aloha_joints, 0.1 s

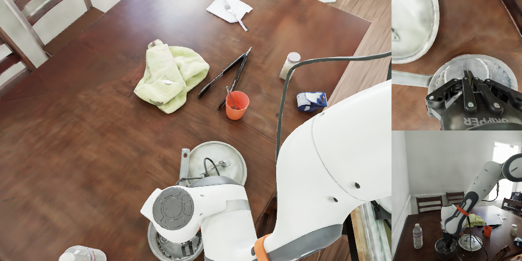R joints 16 36 -2 -114 2 150 -3, 576 142 38, -3 -2 -100, -29 96 -1, 8. Camera 539 233 825, 4 -46 -89, -100 -8 0
[0.282, 0.626, -0.034, -1.998, 0.033, 2.621, -0.056, 0.08]

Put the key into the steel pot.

[0.272, 0.642, -0.022, -2.012, 0.048, 2.676, -0.061, 0.00]
